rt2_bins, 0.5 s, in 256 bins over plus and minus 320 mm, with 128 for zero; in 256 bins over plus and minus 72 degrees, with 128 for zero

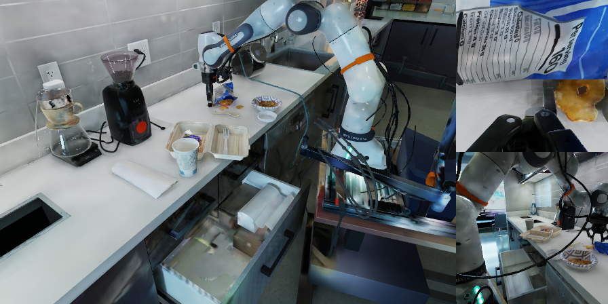R 687 -145 12, -2 1 -100, -33 94 2, 37. Camera 173 1139 630, 26 -79 -56, -95 -31 0

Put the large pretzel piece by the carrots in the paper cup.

0 129 128 136 128 128 128 144
